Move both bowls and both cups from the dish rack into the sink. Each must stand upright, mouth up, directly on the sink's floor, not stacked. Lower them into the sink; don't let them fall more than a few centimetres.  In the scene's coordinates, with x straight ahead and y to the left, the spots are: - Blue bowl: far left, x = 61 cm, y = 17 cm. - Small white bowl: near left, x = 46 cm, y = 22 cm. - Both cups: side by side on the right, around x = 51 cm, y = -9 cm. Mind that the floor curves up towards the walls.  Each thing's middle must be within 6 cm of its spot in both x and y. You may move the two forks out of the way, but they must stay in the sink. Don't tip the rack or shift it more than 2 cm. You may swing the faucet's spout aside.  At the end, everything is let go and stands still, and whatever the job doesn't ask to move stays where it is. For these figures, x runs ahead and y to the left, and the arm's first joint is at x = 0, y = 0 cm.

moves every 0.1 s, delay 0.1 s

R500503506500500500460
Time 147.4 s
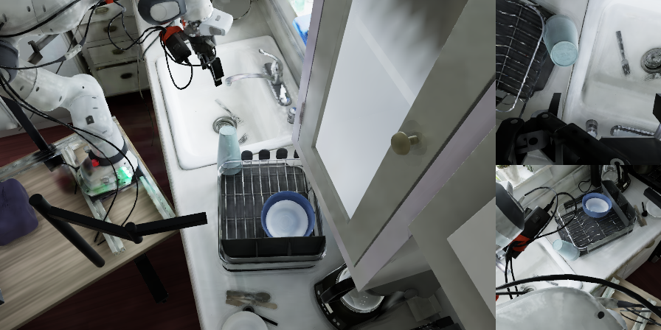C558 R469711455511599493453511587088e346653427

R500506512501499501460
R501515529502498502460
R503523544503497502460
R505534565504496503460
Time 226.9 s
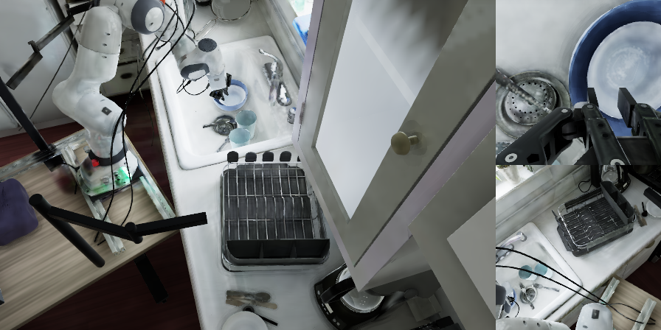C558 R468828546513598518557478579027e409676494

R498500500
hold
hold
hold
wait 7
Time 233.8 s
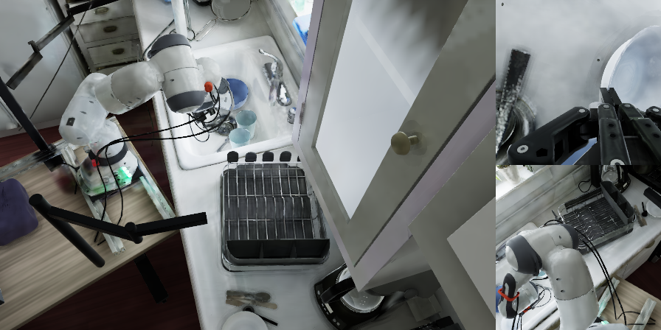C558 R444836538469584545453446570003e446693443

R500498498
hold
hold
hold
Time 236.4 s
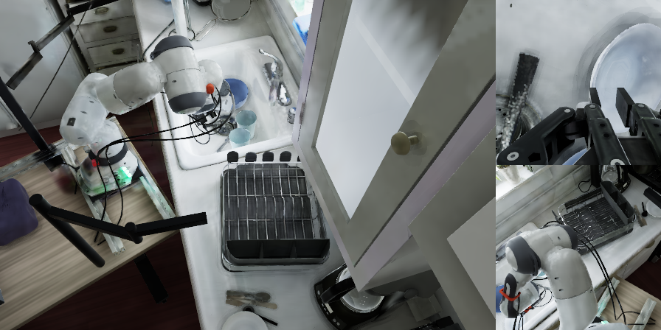C558 R444840538469584544453446570023e448696444

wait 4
R501494497
R503489495
R506474492
R509459489
R510436489
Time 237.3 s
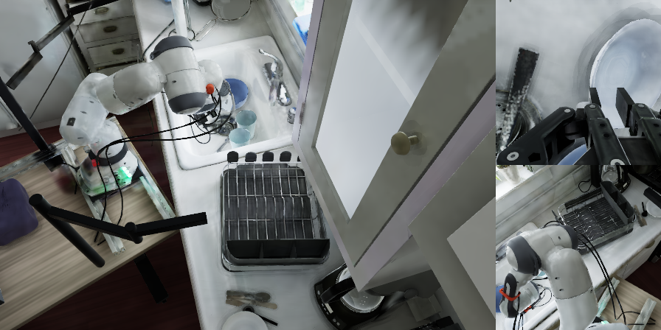C558 R445838538470584545453445569023e447695443

R508419487
R507408486496500501540
R504404485494501502540
R501415483493501502540
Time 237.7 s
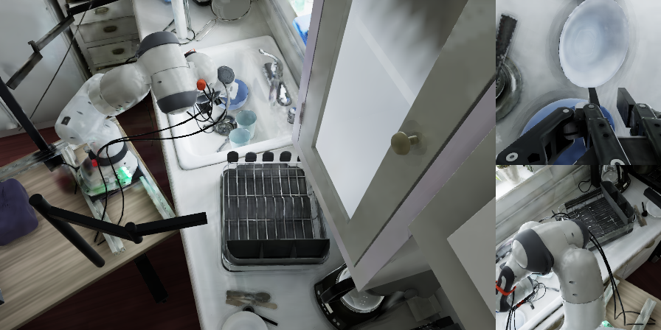C558 R452813541470582549451443566034e439682434

R498427482493501502540
R495450482493501502540
R493466483494502502537
R492483485494502503529
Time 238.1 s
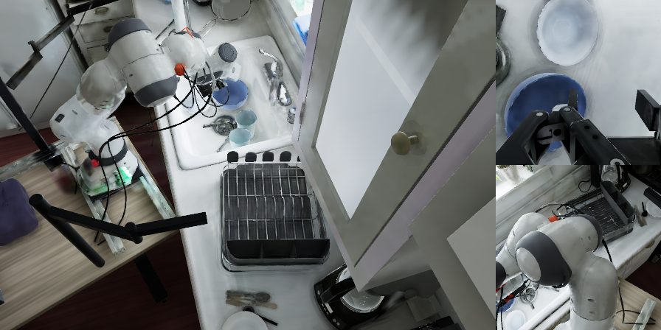C558 R454794540471583547450445567068e428670429

R491492487495502503520
R492496488496502503511
R492497490496502503500
R493497490496502503500
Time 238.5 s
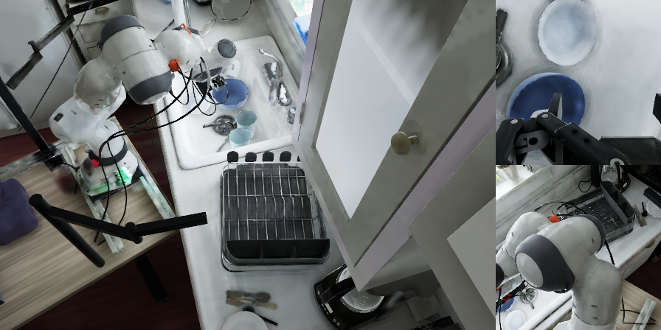C558 R453793539471584546450445567088e426668428

R493497491496502503500
R495497491497502502500
R497498493497501501500
R498499496
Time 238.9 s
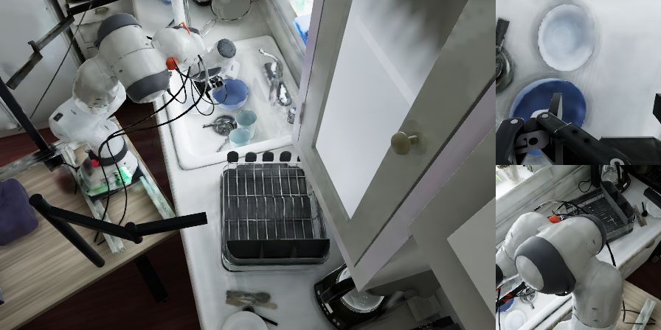C558 R452792537470584545453446569088e424666428

hold
hold
hold
R501500502
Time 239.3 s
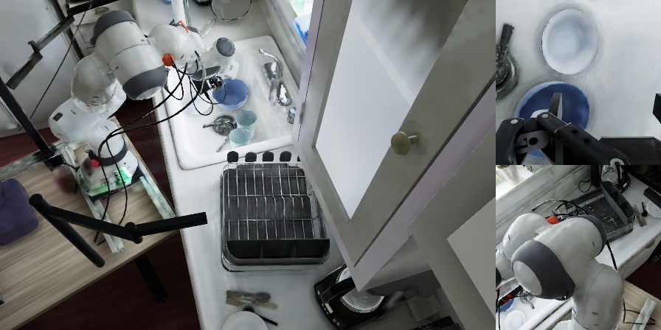C558 R451792536470585543453447570088e422665429

R500500502
R500500502
R500500502
R500500502
R500500502
R501500502
R501500502
R500500502
R501500502
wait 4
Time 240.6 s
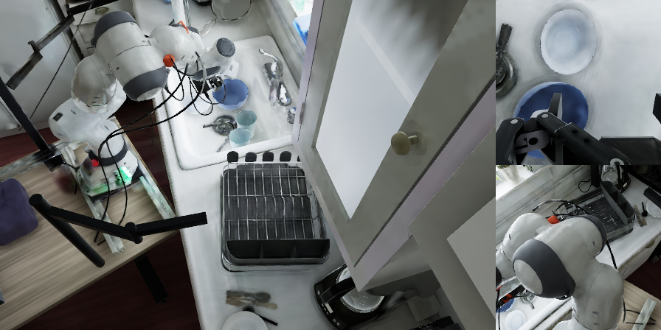C558 R451792536469584544453446570088e423665429

hold
hold
hold
